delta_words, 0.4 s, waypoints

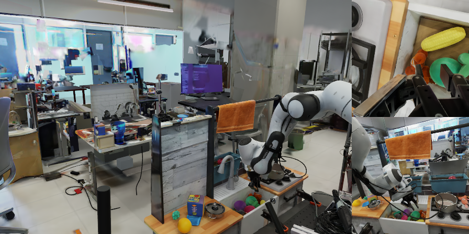R 475 723 1288, 34 91 24, -54 39 -75, 32. Camera 860, 0 23 97, 100 0 0

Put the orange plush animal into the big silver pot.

R down 6 away 17 tipnear 1 cw 3 tipright 3 open 1
